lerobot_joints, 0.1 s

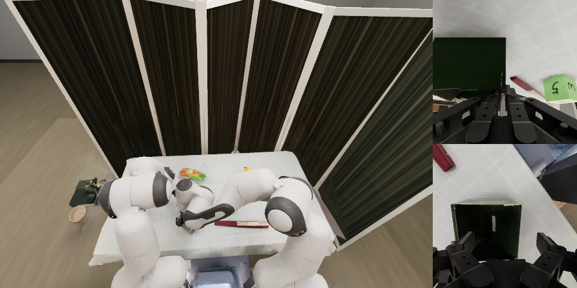R joints -12 23 65 -132 -26 139 153, 300 175 124, -5 4 -100, -81 59 6, 85. L joints 13 21 -6 -130 -36 107 -69, 387 161 89, -45 -65 -61, 82 -57 0, 6. Camera -107 33 1150, 70 0 -72, 2 -100 3
{"right_j1.pos": -12.0, "right_j2.pos": 23.0, "right_j3.pos": 64.8, "right_j4.pos": -132.3, "right_j5.pos": -26.4, "right_j6.pos": 139.4, "right_j7.pos": 152.8, "right_grip.pos": 100, "left_j1.pos": 12.9, "left_j2.pos": 21.1, "left_j3.pos": -6.4, "left_j4.pos": -130.1, "left_j5.pos": -36.1, "left_j6.pos": 107.3, "left_j7.pos": -68.5, "left_grip.pos": 7}

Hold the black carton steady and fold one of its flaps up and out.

{"right_j1.pos": -5.4, "right_j2.pos": 26.5, "right_j3.pos": 57.3, "right_j4.pos": -132.8, "right_j5.pos": -30.3, "right_j6.pos": 143.6, "right_j7.pos": 155.4, "right_grip.pos": 100, "left_j1.pos": 12.9, "left_j2.pos": 21.1, "left_j3.pos": -6.4, "left_j4.pos": -130.1, "left_j5.pos": -36.1, "left_j6.pos": 107.3, "left_j7.pos": -68.5, "left_grip.pos": 0}
